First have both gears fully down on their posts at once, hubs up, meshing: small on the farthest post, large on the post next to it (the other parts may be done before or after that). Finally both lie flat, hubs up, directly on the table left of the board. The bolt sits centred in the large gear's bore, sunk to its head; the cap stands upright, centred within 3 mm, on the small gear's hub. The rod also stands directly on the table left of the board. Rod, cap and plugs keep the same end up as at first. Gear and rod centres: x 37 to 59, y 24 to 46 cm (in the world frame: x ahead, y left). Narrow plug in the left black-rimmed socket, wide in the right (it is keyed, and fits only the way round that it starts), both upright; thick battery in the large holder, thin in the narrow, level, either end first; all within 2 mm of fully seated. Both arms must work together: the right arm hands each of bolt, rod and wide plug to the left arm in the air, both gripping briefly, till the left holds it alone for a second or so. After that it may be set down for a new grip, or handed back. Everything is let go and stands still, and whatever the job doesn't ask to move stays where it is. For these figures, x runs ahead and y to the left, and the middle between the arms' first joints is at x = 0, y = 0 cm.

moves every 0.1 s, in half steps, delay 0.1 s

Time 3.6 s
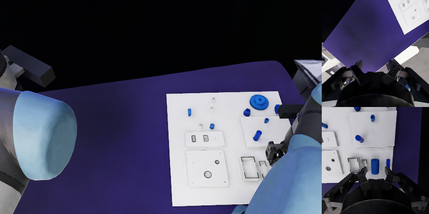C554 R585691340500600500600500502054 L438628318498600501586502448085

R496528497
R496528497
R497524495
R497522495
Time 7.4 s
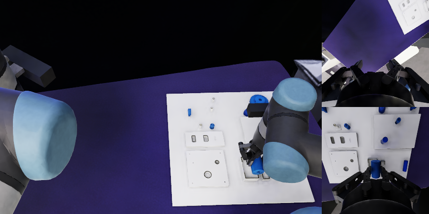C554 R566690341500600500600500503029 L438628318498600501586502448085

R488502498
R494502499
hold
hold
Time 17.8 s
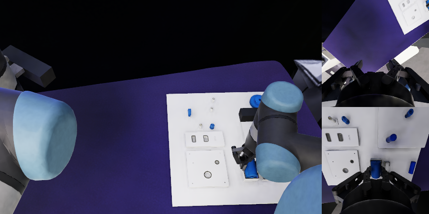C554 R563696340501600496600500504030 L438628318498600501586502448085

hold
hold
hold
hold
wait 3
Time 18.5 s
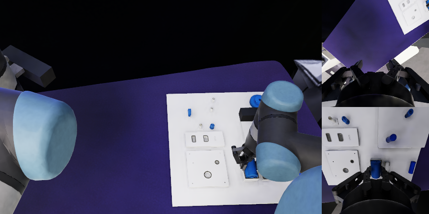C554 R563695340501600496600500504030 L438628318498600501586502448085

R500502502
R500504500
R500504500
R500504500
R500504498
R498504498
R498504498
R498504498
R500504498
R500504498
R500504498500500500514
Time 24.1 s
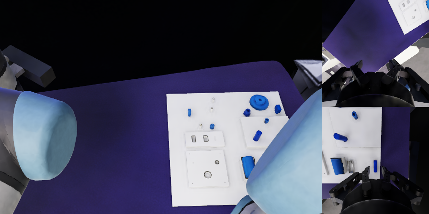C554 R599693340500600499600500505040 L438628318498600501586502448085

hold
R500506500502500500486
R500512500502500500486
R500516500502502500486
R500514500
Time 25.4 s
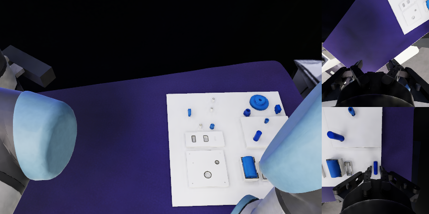C554 R599698340500600500600500504027 L438628318498600501586502448085

R500504500
R500502500500500500490
R500502500500500500490
R500500500500500500485
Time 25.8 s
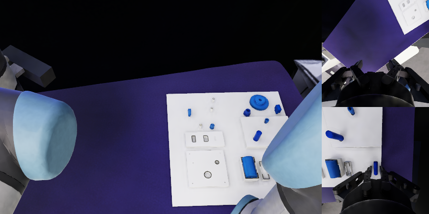C554 R599698340500600500600500504027 L438628318498600501586502448085

R500500500500500500485
R500498500500500500485
R500498500500500500490
R500496500500500500492
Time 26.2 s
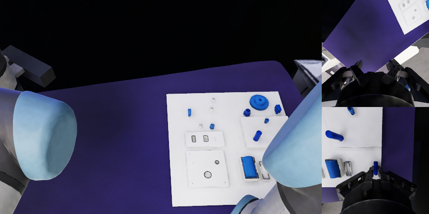C554 R599698340500600500600500504014 L438628318498600501586502448085

R500494500500500500493
R502490500500500500493
R502484502500500500493
R502480502
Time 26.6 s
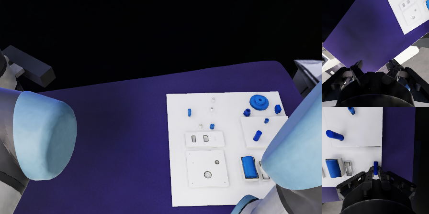C554 R598698340499600500600501504013 L438628318498600501586502448085

R504478503
R503480505
R503486505
R503490505
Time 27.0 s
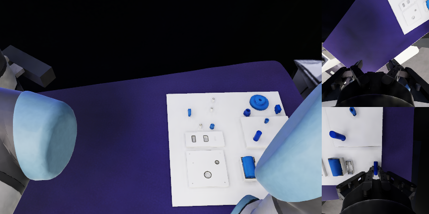C554 R598696340499600499600501504013 L438628318498600501586502448085

R503492505
R503494505
R503494505
R503494505
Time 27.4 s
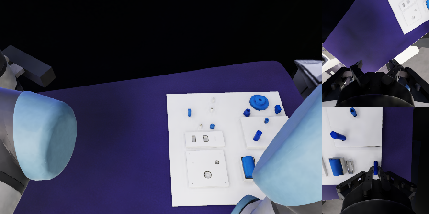C554 R598696340499600499600501504013 L438628318498600501586502448085

R504496503
hold
hold
hold
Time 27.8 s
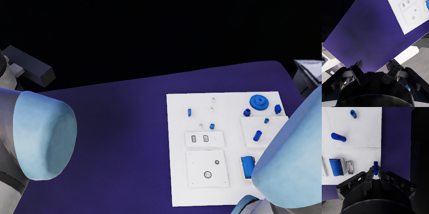C554 R599695341500600500600500504013 L438628318498600501586502448085

hold
R484500501
R447494502494500501490
R398488500487500502490
R356482494484500501490
R342478487480500498490
R359480482482500496490
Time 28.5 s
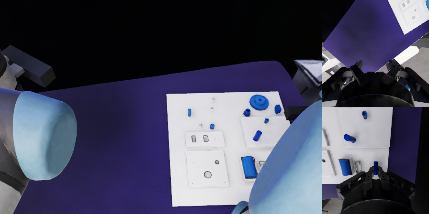C554 R589694341499600496600501504013 L438628318498600501586502448085

R399486484488500498490
R439492488492500498490
R467496493
R484498497
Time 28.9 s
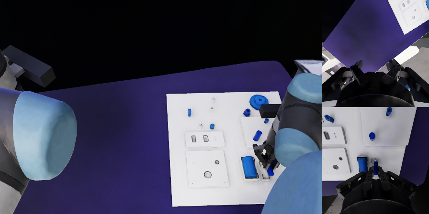C554 R575692339500600490600500504013 L438628318498600501586502448085

R492498498
hold
hold
hold
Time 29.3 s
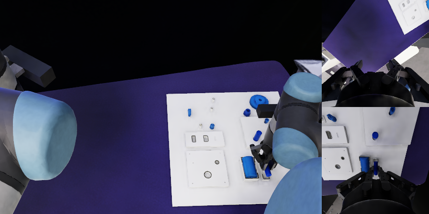C554 R574692339500599489600500504013 L438628318498600501586502448085

hold
hold
hold
hold
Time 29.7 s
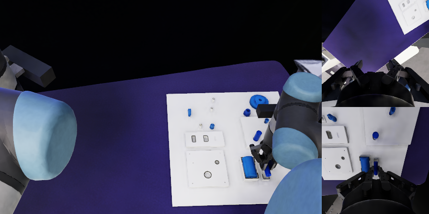C554 R574692339500599489600500504013 L438628318498600501586502448085

hold
hold
hold
hold
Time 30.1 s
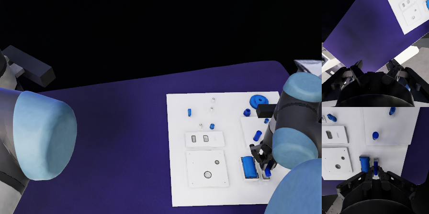C554 R574692339500599489600500504013 L438628318498600501586502448085

hold
R502504500
R500508500
R500512500
R500514498
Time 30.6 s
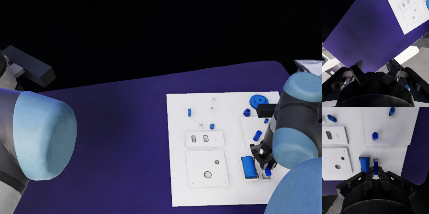C554 R574692339500599490600500504013 L438628318498600501586502448085

R499516496
R499516496
R499514496
R497514495
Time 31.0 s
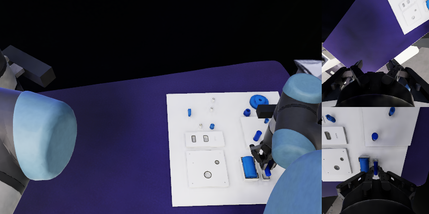C554 R574693339500600490600500504013 L438628318498600501586502448085

R497512493
R497512493
R497512493
R497512495
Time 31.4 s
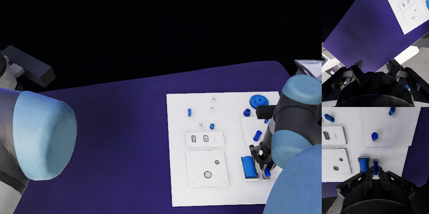C554 R574694339500600490600500504013 L438628318498600501586502448085

R496510497
R496510497
R496510497
R496510497502500500490
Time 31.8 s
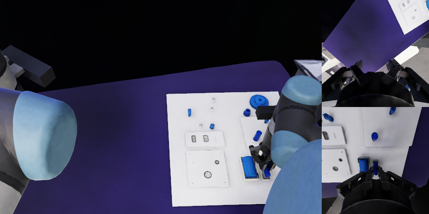C554 R574694340500600490600500504013 L438628318498600501586502448085

R496508497506500499490
R497508495508500500490
R497508495510500500490
R497508495512500500490
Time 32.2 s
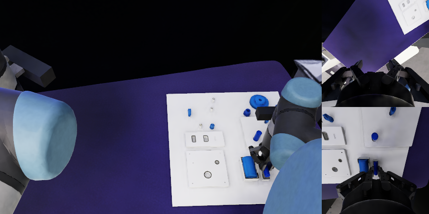C554 R574695340501600492600500504013 L438628318498600501586502448085

R497508495512500502490
R497508495512500502490
R497508495510500502490
R499508496506500501490
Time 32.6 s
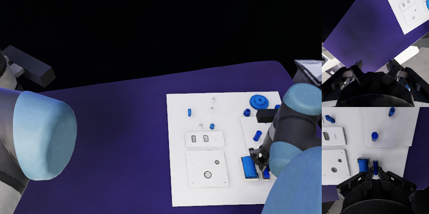C554 R574696340501600497600500504013 L438628318498600501586502448085

R499506496
R499504496
R497504495
R497504495
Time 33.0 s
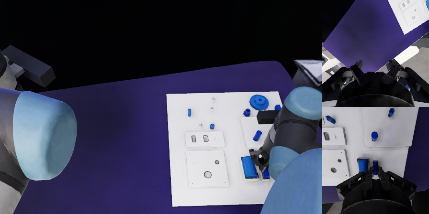C554 R574696339500600499600500504013 L438628318498600501586502448085

R497504495
R496502497
hold
hold
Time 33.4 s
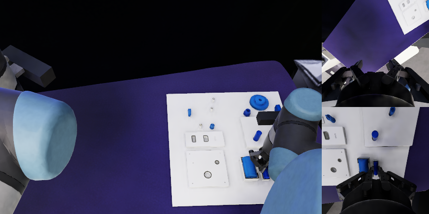C554 R574696339500600499600500504013 L438628318498600501586502448085

hold
R500500500500500500514
R500500500500500500506
R500500500500500500506
R500500500500500500506
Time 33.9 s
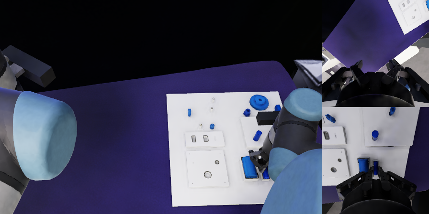C554 R574696339500600499600500504014 L438628318498600501586502448085

hold
hold
hold
hold
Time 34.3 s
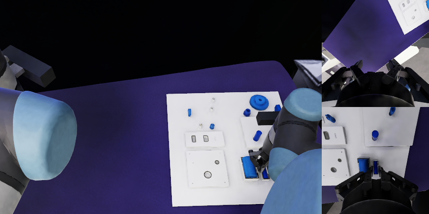C554 R574696339500600499600500504019 L438628318498600501586502448085

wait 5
R500488500
R500476500
R500452500500500500518
R502432502502500500518
R501440504502500500518
R501454504502500500518
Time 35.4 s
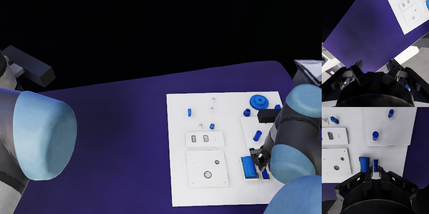C554 R574692338500600499600500504023 L438628318498600501586502448085

R503470505502500500510
R503482505
R503490505
R503494505
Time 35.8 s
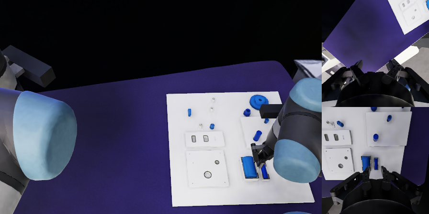C554 R573688338500600499600500504037 L438628318498600501586502448085

R504496503
R504498503
hold
hold
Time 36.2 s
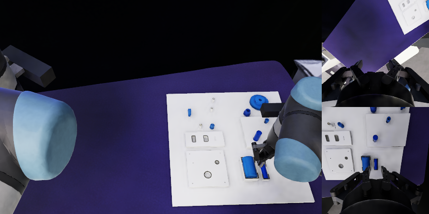C554 R574687339500600500600500504037 L438628318498600501586502448085

R502498513
R505490548
R506486601
R503486658
R497496707
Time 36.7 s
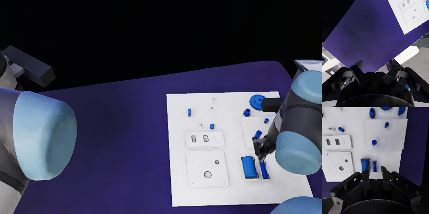C554 R575686344500600500600500504037 L438628318498600501586502448085

R485516740
R473536748
R465550728
R464552678
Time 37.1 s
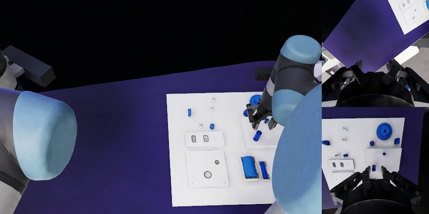C554 R574686371500600500600500504037 L438628318498600501586502448085

R470542618
R478530569
R487518534
R491512515
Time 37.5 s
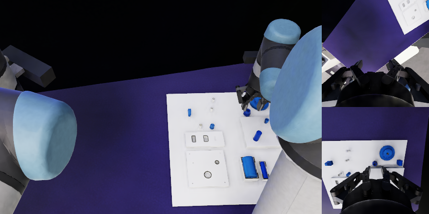C554 R571691388500600500600500504037 L438628318498600501586502448085

R495506505
R498502498
R499500494
R501498494
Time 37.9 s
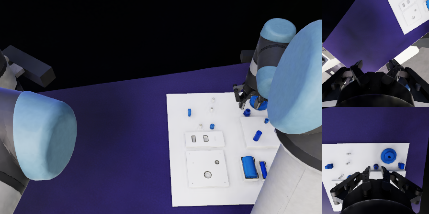C554 R570692390500600500600500504037 L438628318498600501586502448085

R501498494
R501498494
R501498494
R503498496
hold
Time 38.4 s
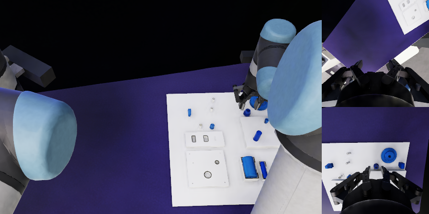C554 R570692390500600500600500504037 L438628318498600501586502448085

hold
hold
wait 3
R500506500500500500490
R500512500500500500490
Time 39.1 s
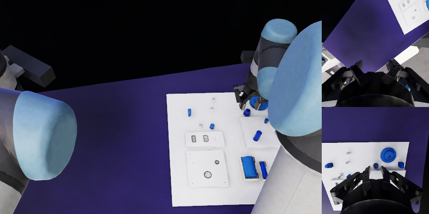C554 R570692390500600500600500504037 L438628318498600501586502448085

R500516500500500500490
R500520498
R500522498500500500495
R500522498
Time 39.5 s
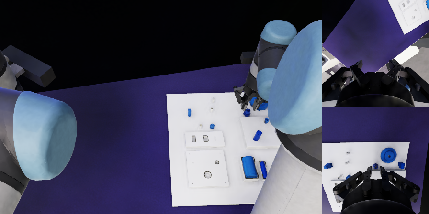C554 R570693390500600500600500504027 L438628318498600501586502448085

R500520498
R500520500
R500516500
R498514500
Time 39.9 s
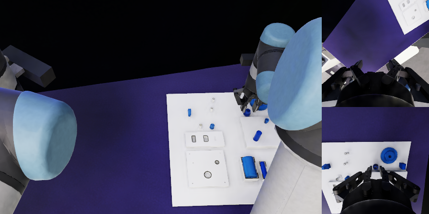C554 R570695390500600501600500504027 L438628318498600501586502448085

R498512498
R498510498
R498510498498500500490
R498508498498500500490
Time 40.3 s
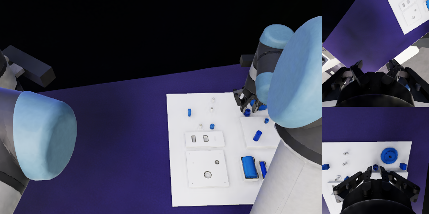C554 R570696390500600501600500504027 L438628318498600501586502448085

R498506500498500500485
R498504500498500500485
R498502500500498500486
R500498502500498500490
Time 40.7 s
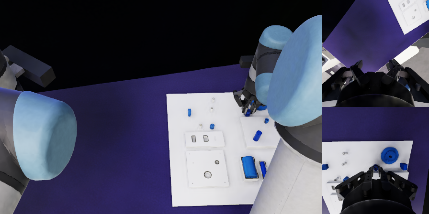C554 R570697389500600500600500504016 L438628318498600501586502448085

R500496502500498500493
R500494502500500500493
R500490502500500500493
R500484502
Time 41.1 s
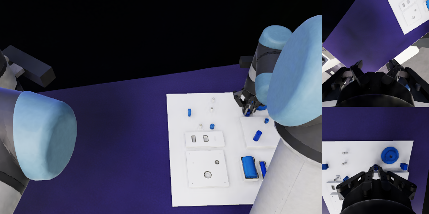C554 R570697389500600499600500504014 L438628318498600501586502448085

R500480502
R502476502
R501478504
R501482504
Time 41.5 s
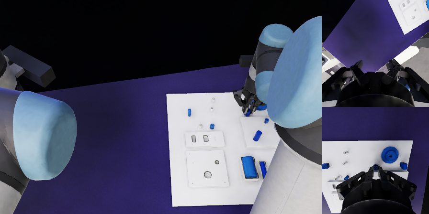C554 R570696389500600499600500504014 L438628318498600501586502448085

R501486504
R501488504
R501490504
R502492502
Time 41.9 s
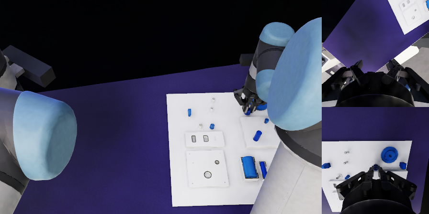C554 R570695389500600499600500504014 L438628318498600501586502448085

R502494502
R502496502
hold
hold
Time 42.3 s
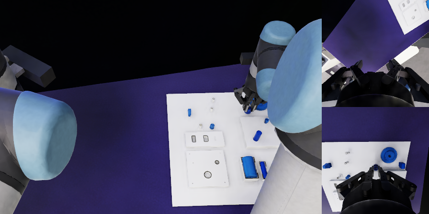C554 R570694389500600500600500504014 L438628318498600501586502448085

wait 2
R469498512504500499490
R400490539516500499490
R327482559526500501490
R306480561530500502490
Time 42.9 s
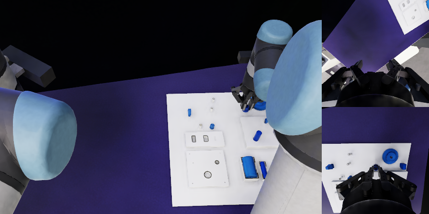C554 R566693391500600502600500504014 L438628318498600501586502448085

R340486546524500503490
R391492527516500503490
R438498514508500502490
R468502506
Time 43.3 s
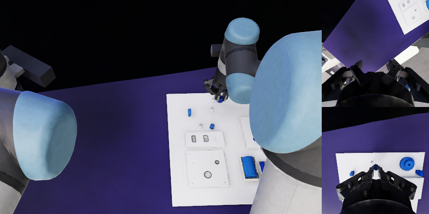C554 R547690398500599513600500504014 L438628318498600501586502448085

R483504503
R492504500
R496504499
hold
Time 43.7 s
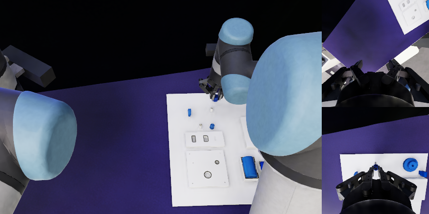C554 R544690398500599514600500504014 L438628318498600501586502448085

hold
hold
hold
hold
hold
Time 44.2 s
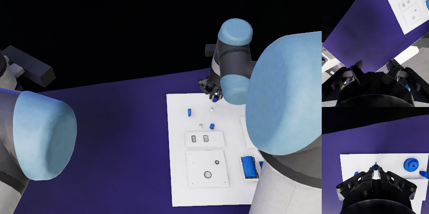C554 R544691398500599514600500504014 L438628318498600501586502448085

hold
hold
hold
hold
